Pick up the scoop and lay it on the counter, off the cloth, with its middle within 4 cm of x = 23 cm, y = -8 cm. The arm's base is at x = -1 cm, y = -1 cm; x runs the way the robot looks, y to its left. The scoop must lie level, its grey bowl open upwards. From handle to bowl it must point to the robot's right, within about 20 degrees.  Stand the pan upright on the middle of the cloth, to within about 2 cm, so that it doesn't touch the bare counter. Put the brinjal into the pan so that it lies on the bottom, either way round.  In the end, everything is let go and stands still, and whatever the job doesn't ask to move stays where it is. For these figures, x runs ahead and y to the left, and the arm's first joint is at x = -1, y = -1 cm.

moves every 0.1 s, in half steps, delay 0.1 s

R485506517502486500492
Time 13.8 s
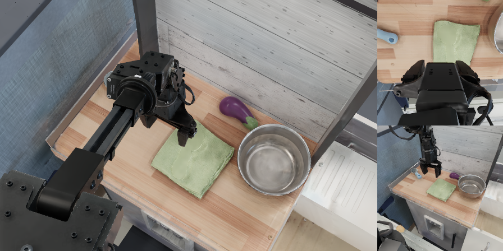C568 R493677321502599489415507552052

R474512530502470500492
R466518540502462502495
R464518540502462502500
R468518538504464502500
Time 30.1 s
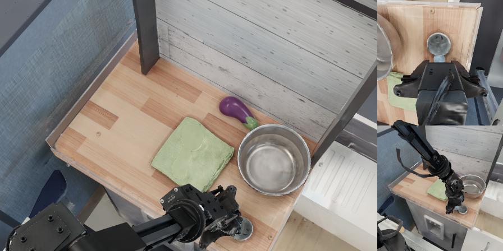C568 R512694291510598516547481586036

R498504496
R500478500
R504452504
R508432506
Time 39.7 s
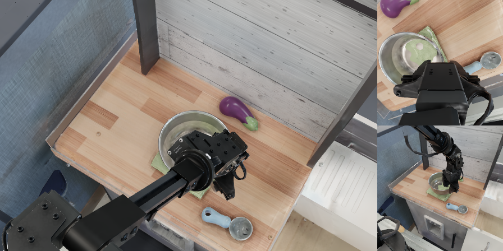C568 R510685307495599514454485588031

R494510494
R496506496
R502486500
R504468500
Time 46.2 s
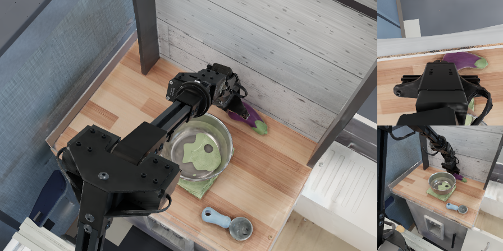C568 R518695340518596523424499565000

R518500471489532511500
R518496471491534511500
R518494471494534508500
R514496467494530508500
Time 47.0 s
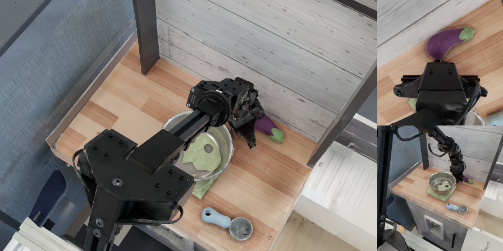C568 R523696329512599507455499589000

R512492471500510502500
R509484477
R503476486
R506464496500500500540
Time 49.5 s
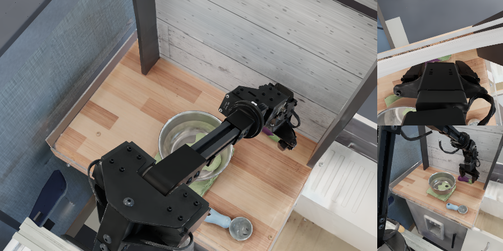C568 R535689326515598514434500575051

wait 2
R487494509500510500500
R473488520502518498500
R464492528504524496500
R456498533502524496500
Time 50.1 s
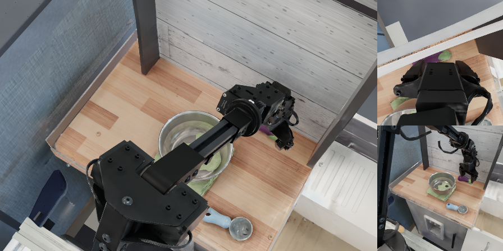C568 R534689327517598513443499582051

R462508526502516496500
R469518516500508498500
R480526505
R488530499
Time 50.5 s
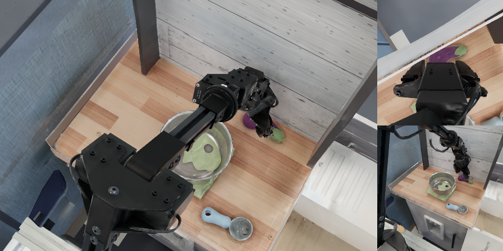C568 R528690333521597514452498588051

R494534492
R497534490
R505520490
R513510487498506502500
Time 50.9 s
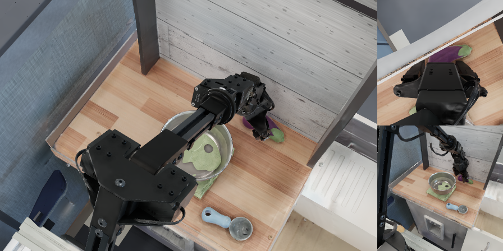C568 R528694333521597514452498588051

R515504485498510502500
R517502483498512500500
R511502487498508500500
R505502488498508500500
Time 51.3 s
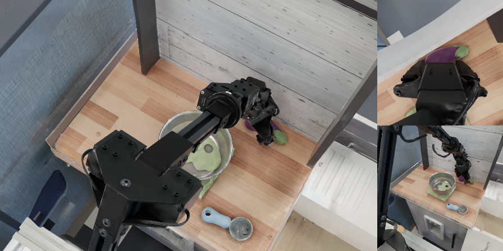C568 R530695331521597513455498590051

R507498486498510500500
R505498486498512500500
R507498482500514500500
R507496482500512500500
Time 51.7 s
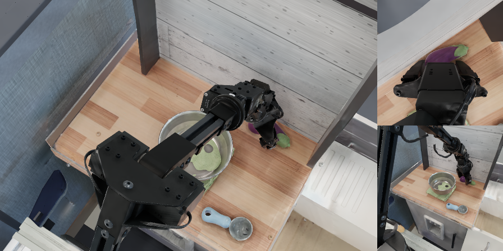C568 R532695330522597511461498592051

R503500484498508500500
R501498490
R500498494
R498498494
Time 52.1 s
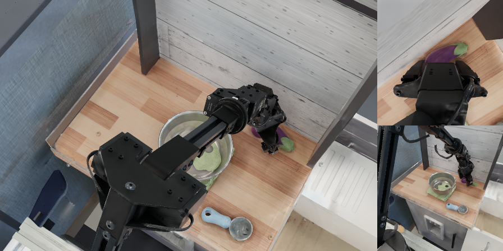C568 R533696328522597510464498593051

R498496494
R498498494
R498498496
hold
hold
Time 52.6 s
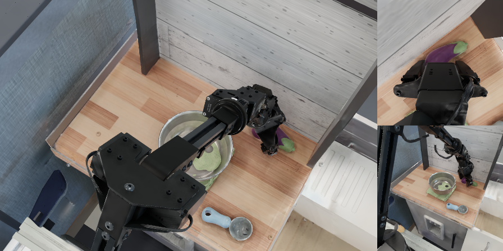C568 R532696328522597510465499594051

hold
hold
R504504496500514500500
R510508495500528502500
R509506489498530502500
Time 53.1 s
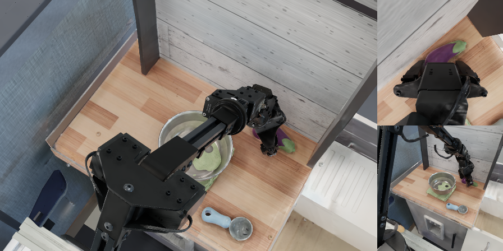C568 R533695327523597509473498596051

R511500487498530500500
R507500484498524502500
R503498482500518502500
R499498480500512506500
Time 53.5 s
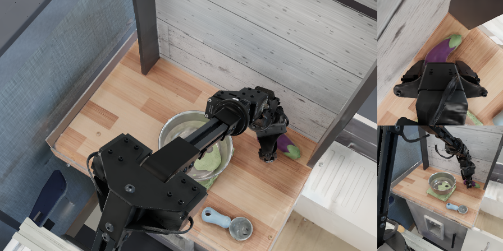C568 R534695324523597503492498600051

R495502476499508512500
R493502476499504512500
R493500476499498512500
R488502475499498512500
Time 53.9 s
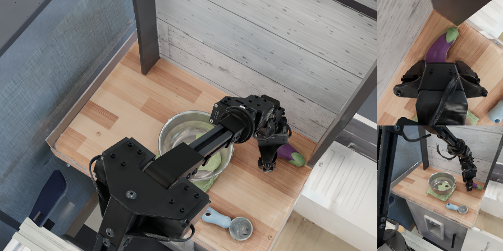C568 R533696320517599501497499600051

R489500477501500510500
R489500479500500508500
R491498483500500506500
R493490486
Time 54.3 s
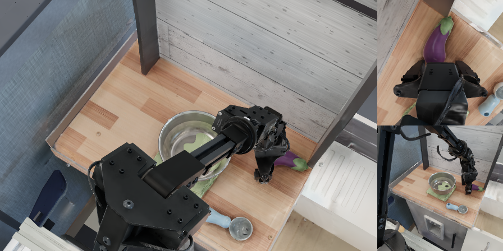C568 R530696315510599501497500600052

R496480492
R502468502
R508462508
R523472511502498498500
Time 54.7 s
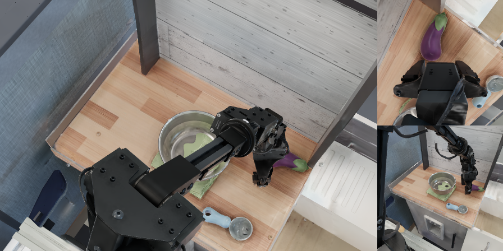C568 R529692313509600499498501600052

R535482516504498494500
R527492510
R521498509500498498500
R519504509500498498500
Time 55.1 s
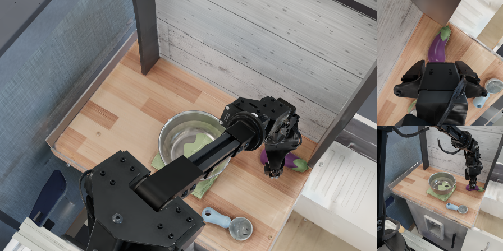C568 R534688316511599502499498600052

R517508509
R516508507498498498500
R514506505
R510510505
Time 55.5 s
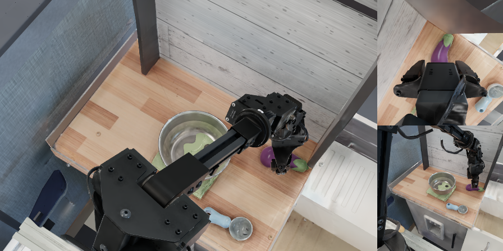C568 R536688317513599502498498600052

R512512507500498498500
R510512503
R506508502
R504506502
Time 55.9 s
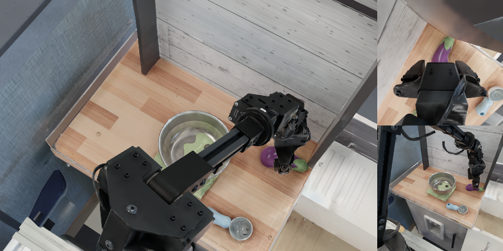C568 R537689317513599501498499600052

R504504502
R504504502
R504506502
R502504502
hold
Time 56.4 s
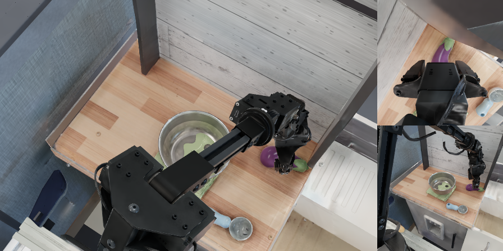C568 R538689318513599501498499600052

hold
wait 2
R502506500500504502500
R504512498500508504500
R502512500500508504500
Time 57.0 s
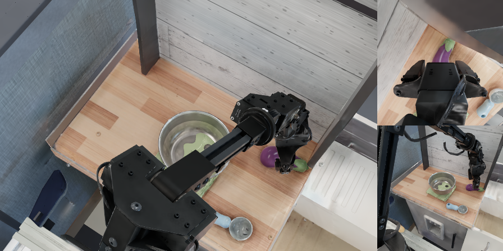C568 R538690318513599501498499600052

R504510500500508504500
R504512500500510504500
R500512500500510506500
R498512500500510506500
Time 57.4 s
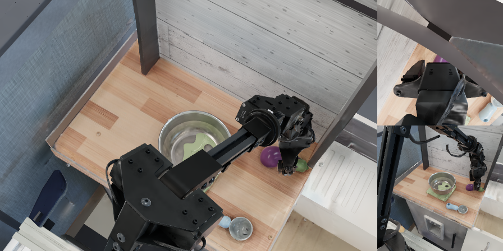C568 R540692318512599500501500600052

R502514500502510504500
R500512500502508502500
R500514498
R498512500
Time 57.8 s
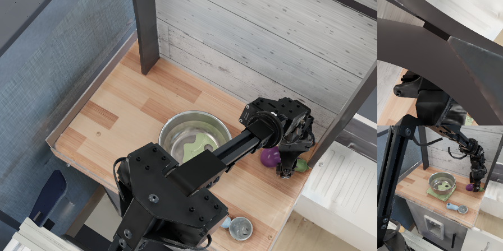C568 R539695317509600499505500600052

R498512500
R498514500
R498516500
R498516498
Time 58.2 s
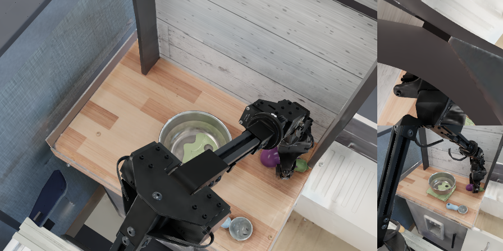C568 R540697317509600500505500600052

R500500500500500500500
hold
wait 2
R498504500500502500460
R500504500500502500460
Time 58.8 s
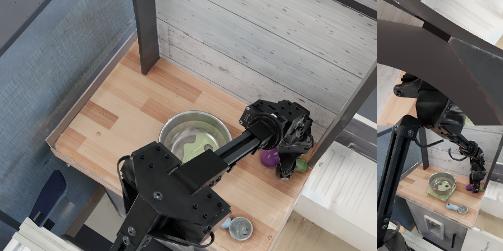C568 R540697317509600500505500600045

R498502502502500500463
R498502500500500500465
R500502500500500500465
R500502502502500500465
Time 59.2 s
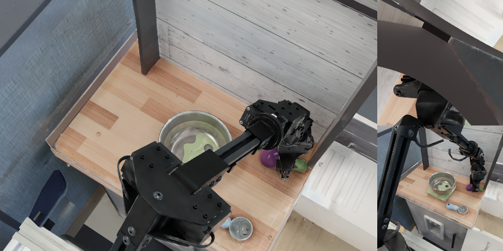C568 R540697317509600500505500600036

R500482502
R504460504
R502442504
R504430506
R506444506
R504470504
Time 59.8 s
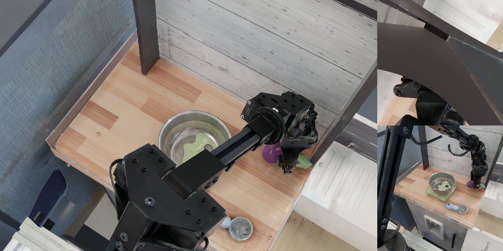C568 R540690318509600499506501600036

R502484502
R502484504
R502484502
R504484502
R502486504
R502490502
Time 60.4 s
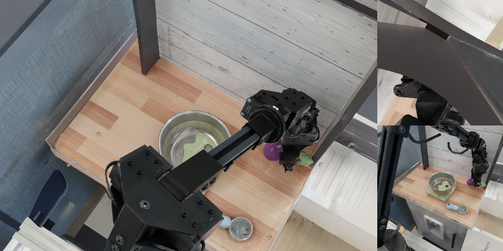C568 R540689318509600499506500600036

R502494502
R500496502
hold
hold
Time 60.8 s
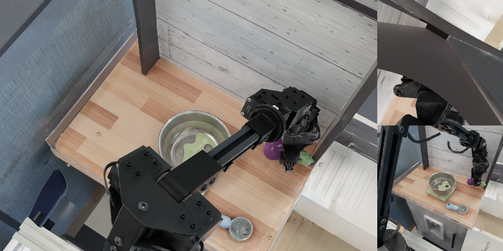C568 R540688318509600499506500600036

hold
R488478501
R476454501
R454454503
R438468502
R424486501
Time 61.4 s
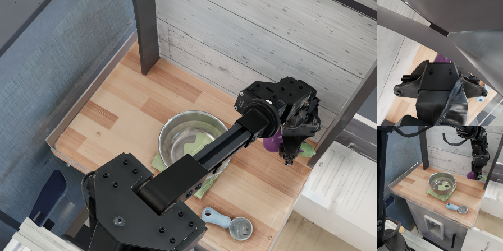C568 R537678318512599502506497600036

R424490501
R428494498
R430498500
R434504498496500504490
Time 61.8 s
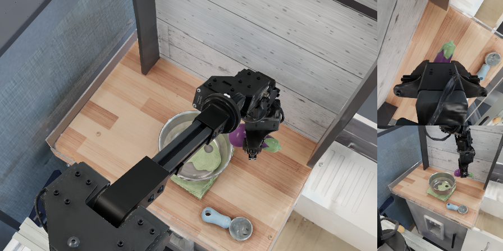C568 R523675319510599502507498600036

R436508498
R440514498
R442520497
R450528497
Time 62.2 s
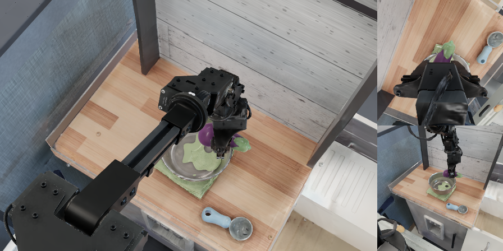C568 R512676319508600501507498600036

R458532495
R464536494
R469538492
R478538493
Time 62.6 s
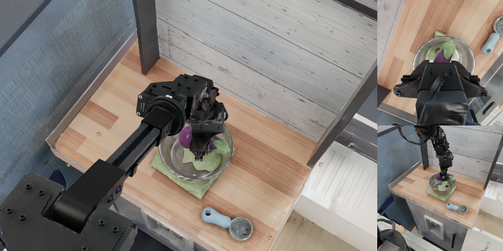C568 R505680320508600502507497600036

R481540491494502502490
R487532491492502502490
R489532489492500502490
R489534489494500500490
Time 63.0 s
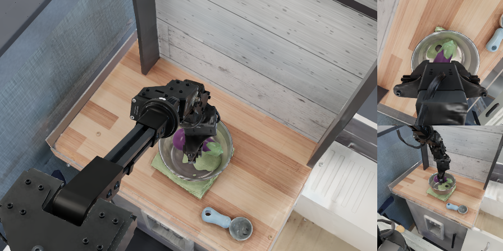C568 R503683320509600503507496600036

R489532489494502502490
R489532487492502502490
R491530489494502502490
R491528489494500502490
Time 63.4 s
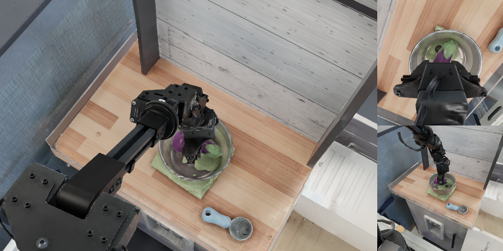C568 R503686320509600503507496600036

R491528489492500502490
R491528489494502502490
R491524489494502502490
R491520489492502502490
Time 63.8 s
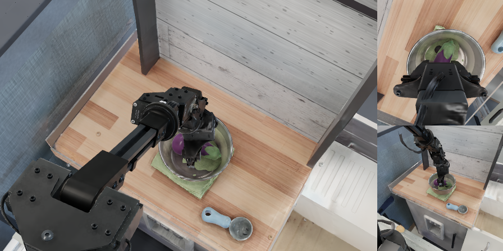C568 R503688320509600503507496600036

R491518489494500502490
R491516489494500502490
R493516488494502502490
R493516488494502502490
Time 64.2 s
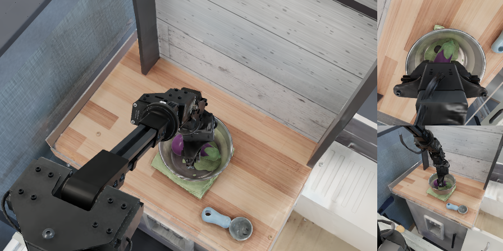C568 R503689320509600502507497600036

R496512492
R498506494
hold
hold
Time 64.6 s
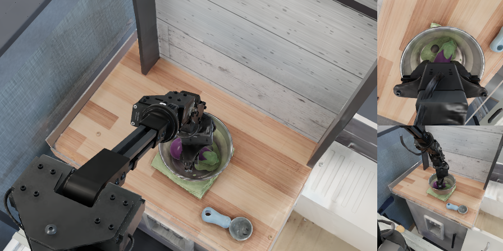C568 R502690319508600500507499600036

hold
hold
R500500500500500500514
R500500500500500500509
R500500500500500500506
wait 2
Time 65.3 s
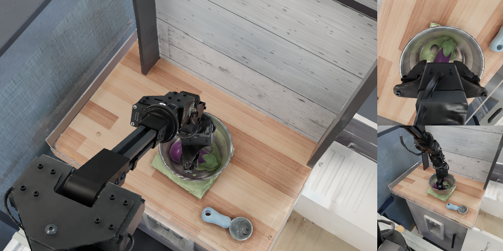C568 R502690319508600500508499600045

hold
R500476502
R500452504
R502436508
R505420514506498498500
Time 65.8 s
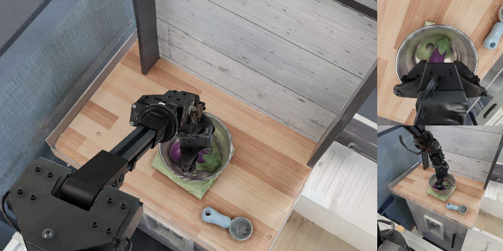C568 R501687317507600496508503600045

R505416512508498496508
R503416512506498498508
R503444510506498498505
R503472510508498498500
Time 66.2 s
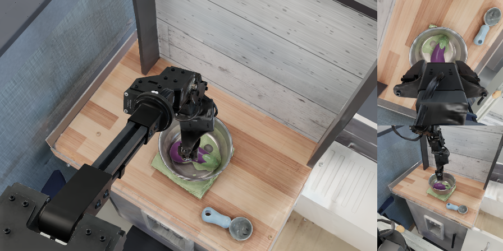C568 R502674318508600497508503600051

R502486506
R502488506
R500488504
R500488504
R500492504
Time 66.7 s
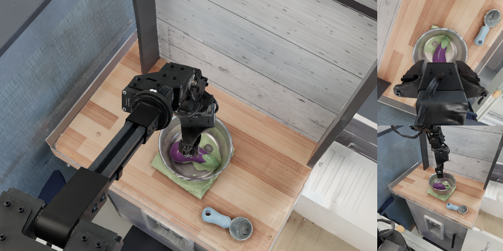C568 R502673318509600498508501600051

R500494504
R500496504
hold
hold
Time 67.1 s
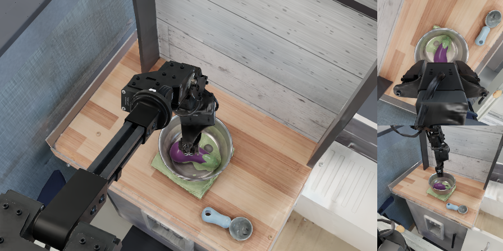C568 R502672319509600499508500600051

hold
hold
hold
hold
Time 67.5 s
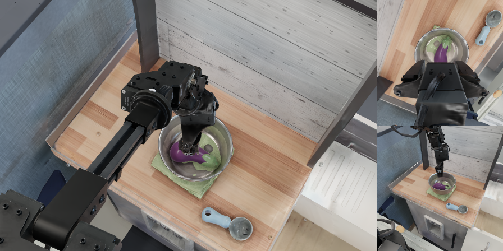C568 R502672319509600499508500600051

hold
hold
hold
hold
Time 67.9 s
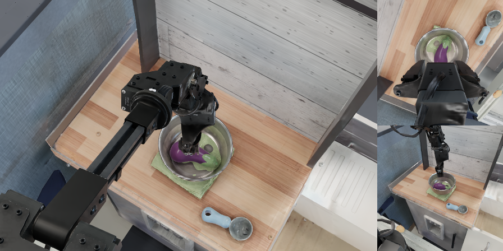C568 R502672319509600499508500600051

hold
hold
hold
hold
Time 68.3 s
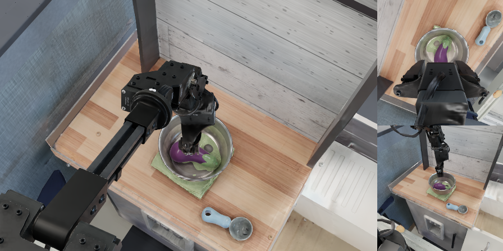C568 R502672319509600499508500600051

done
